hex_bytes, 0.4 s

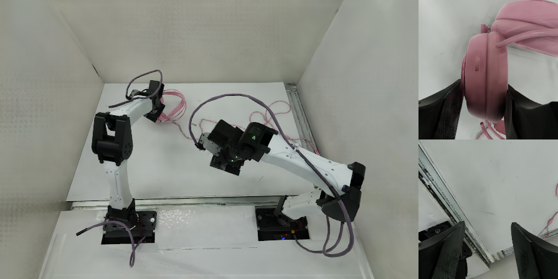R 89 643 292, -19 93 30, 31 -23 92, 59. L -269 788 615, -38 80 46, 44 -28 85, 45. Camera 857, 0 86 51, 100 0 0

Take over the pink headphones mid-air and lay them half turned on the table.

80080080080080080045F7FF7F980280B8068084F1
